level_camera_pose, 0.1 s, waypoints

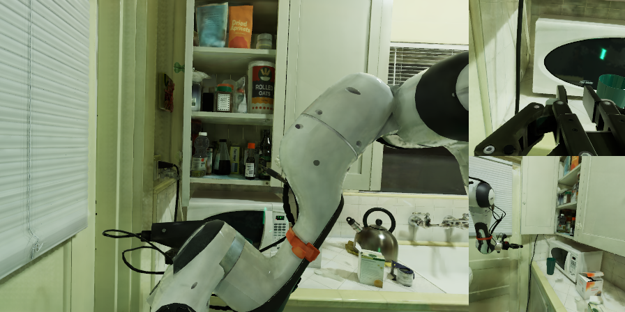R -98 280 622, -10 11 99, 99 -6 10, 25. Camera 511, 0 4 100, 100 -4 0
R475570406490511599599494510025

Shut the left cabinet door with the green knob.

R468551392491509599599491509010
